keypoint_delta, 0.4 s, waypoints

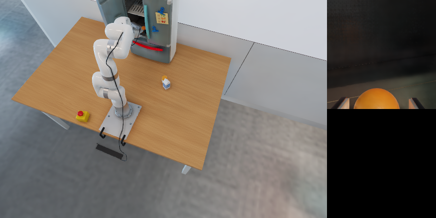R -166 1008 1216, 55 46 70, 79 0 -62, 62. Camera 1257, 0 89 45, 100 1 0

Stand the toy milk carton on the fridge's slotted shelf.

R480484385489500504500499502
